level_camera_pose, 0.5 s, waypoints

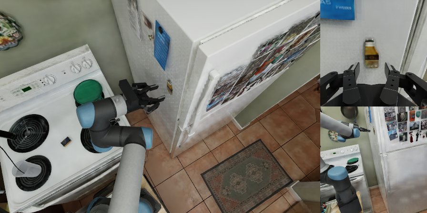R -9 611 334, 81 34 48, 51 0 -86, 48. Camera 1058, 0 91 41, 100 0 0
R498653334581534548551500414048

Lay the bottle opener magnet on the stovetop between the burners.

R506657339581534548551499414048
